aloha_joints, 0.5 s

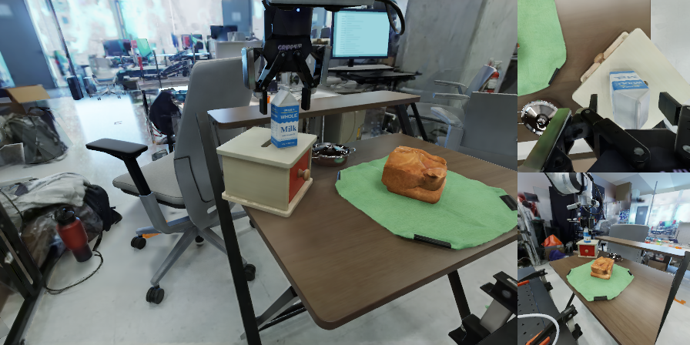R joints 31 40 -13 -87 10 127 19, 666 253 176, 0 0 -100, 7 100 0, 76. Camera 265 454 281, 84 -31 -46, -36 -93 -2
[0.549, 0.694, -0.234, -1.515, 0.167, 2.208, 0.338, 0.85]

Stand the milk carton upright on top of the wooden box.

[0.570, 0.515, -0.255, -1.536, 0.125, 2.052, 0.364, 0.94]
